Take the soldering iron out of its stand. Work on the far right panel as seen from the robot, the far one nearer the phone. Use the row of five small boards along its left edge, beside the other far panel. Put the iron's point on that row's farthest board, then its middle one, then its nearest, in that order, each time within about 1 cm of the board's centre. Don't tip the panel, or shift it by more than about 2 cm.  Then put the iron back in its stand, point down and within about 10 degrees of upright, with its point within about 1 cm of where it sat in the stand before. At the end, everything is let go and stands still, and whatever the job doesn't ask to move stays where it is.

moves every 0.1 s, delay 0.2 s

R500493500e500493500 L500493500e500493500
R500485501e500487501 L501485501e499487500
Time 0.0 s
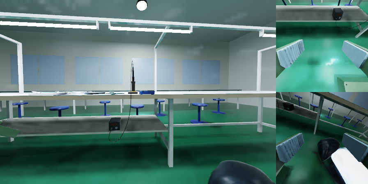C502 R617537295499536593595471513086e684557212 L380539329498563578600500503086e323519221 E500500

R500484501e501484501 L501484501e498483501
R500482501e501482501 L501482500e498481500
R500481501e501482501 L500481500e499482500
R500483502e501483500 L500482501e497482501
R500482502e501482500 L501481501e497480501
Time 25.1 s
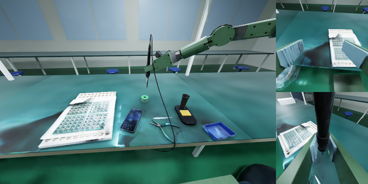C531 R507536367430550551559501581020e628481290 L373532309490563577599500513086e327514196 E494530

R428506504500496499490
R428507504
R428507504500498499490
R428510504501497499490
R429513503500497500490
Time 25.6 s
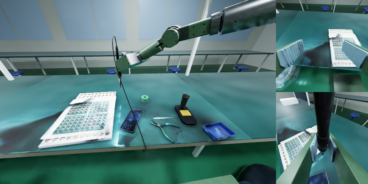C531 R469538370428550548556501583020e593478299 L373532309490563577599500513086e327514196 E494530

R434517502500497500490
R439520503500497500490
R449526502
R459531501
R474533500
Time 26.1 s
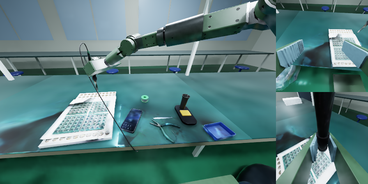C531 R433545371425549545552501586020e563488307 L373532309490563577599500513086e327514196 E494530

R486535499
R494529500
R498523500
R500515499
R500509499
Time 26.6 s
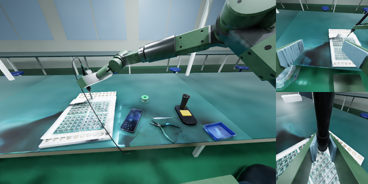C531 R423561371425550544551501586020e550495309 L373532309490563577599500513086e327514196 E494530

R500504500
hold
hold
hold
R500501501
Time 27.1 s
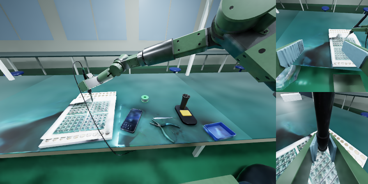C531 R423564371425550544551501586020e548496309 L373532309490563577599500513086e327514196 E494530

R500502503
R500502503
R501501503
R501501503
R500501503
R500502503
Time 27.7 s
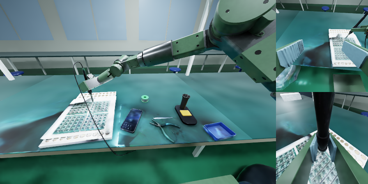C531 R423565372425550544551501586020e548497310 L373532309490563577599500513086e327514196 E494530

R501502502
R501502503
R500502503
R500502503
R501501503e504505507
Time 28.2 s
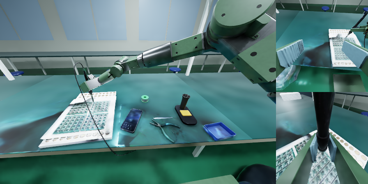C531 R423567373425550544551501586020e548498311 L373532309490563577599500513086e327514196 E494530

R500502501e503504506
R500503501
R500503500
R500503500
R500503500
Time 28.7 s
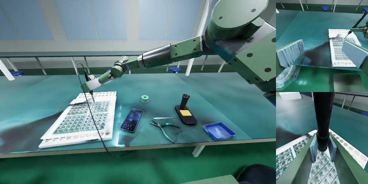C531 R423567374425550544551501586020e549500313 L373532309490563577599500513086e327514196 E494530

R500503500
R500503500499500499490
R500503500
R500503500
R500500500
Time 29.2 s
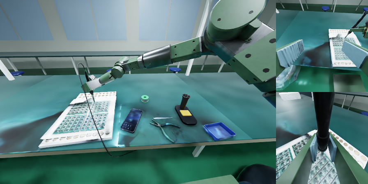C531 R423568375425550544551501586020e549500313 L373532309490563577599500513086e327514196 E494530

R500500500
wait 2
R500495500
R500490500
R501488496
R501487492
R502490487
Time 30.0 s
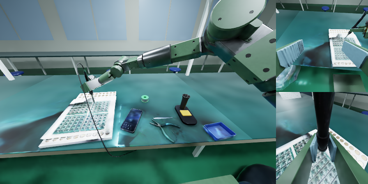C531 R423567374426551544551501586020e549500313 L373532309490563577599500513086e327514196 E494530

R503494483
R502499482
R502502483
R502507489
R501511495
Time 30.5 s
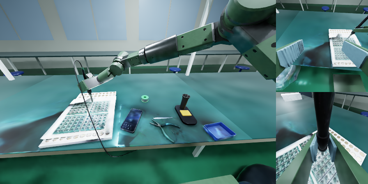C531 R425563367426550544552501586020e550494307 L373532309490563577599500513086e327514196 E494530

R500510499
R499508499
R500506500
R500504500
hold
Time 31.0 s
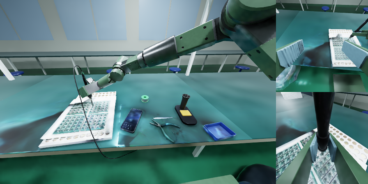C531 R425568365426550544551501586020e547492303 L373532309490563577599500513086e327514196 E494530

hold
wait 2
R500494500
R500489500
R501487496
R501487492
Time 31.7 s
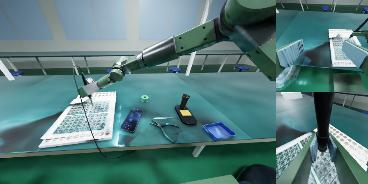C531 R425568364426551544551501586020e547492302 L373532309490563577599500513086e327514196 E494530

R502490487
R503495482
R503498481
R503501482501500500490
R502507489
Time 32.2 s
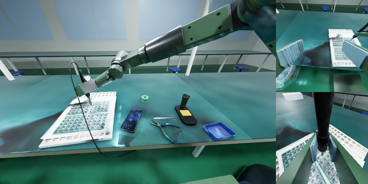C531 R427563358426551544551501586020e548488297 L373532309490563577599500513086e327514196 E494530

R500511496
R500511498
R500509499
R500506500
R500503500
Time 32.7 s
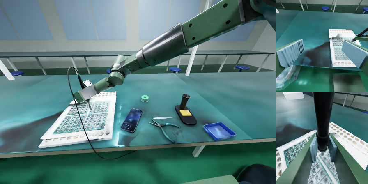C531 R427567354426550544551500586020e544486290 L373532309490563577599500513086e327514196 E494530

Re496500495
Re496499495
Re496499495
Re497499495
Re497499495
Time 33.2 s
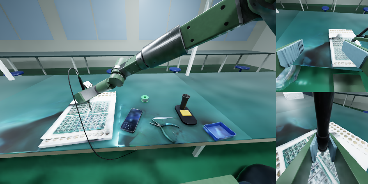C531 R427568354425550544551500586020e543486289 L373532309490563577599500513086e327514196 E494530

Re497499495
Re497499495
R500492500e502497497
R500484500e508495499
R502475500500502501490
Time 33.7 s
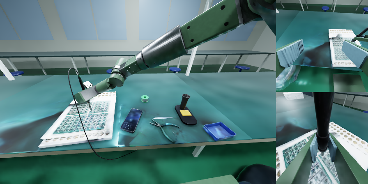C531 R427568354426550544551500586020e544486289 L373532309490563577599500513086e327514196 E494530

R504469500
R514466500500502500490e527486501
R525465502
R538466503501501500490
R548471502500502501490e547480493
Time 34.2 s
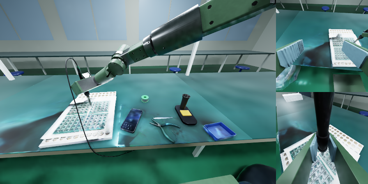C531 R431555353427551546554501584020e553481288 L373532309490563577599500513086e327514196 E494530

R557475503500503500490
R562478504
R565482504500502501490
R565486503
R566488504500502501490
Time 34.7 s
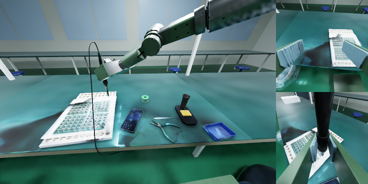C531 R460542356429551549557500582020e581472287 L373532309490563577599500513086e327514196 E494530

R566489504500503501490
R566489504
R566490504500502500490
R566490504500503501490
R566490503
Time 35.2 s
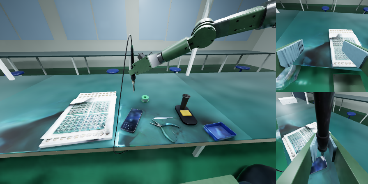C531 R496536359431551551560500580020e616474284 L373532309490563577599500513086e327514196 E494530

R566490503500502501490e569534490
R567490503
R566490503500502501490
R565491503
R562494503500502501490
